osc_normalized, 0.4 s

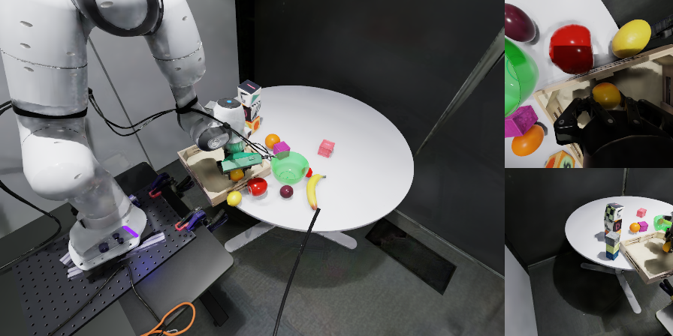R 425 -53 29, 1 0 -100, -89 46 -1, 57. Camera 55 -542 758, 46 48 -75, 73 -69 0

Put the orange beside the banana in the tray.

[-0.001, -0.002, -0.002, 0.000, 0.000, 0.000, 0.62]
